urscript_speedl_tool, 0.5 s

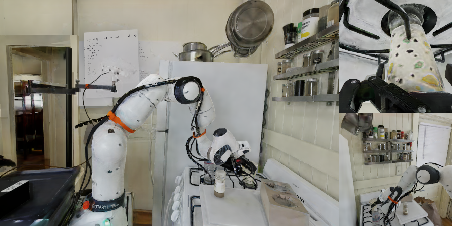R 472 388 946, 62 70 36, -49 -1 87, 86. Camera 456, 0 8 100, 100 -5 0

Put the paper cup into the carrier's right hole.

speedl(in_tool([0.002, 0.000, 0.001, 0.00, 0.00, 0.00]), a=5)
rq_move(0)
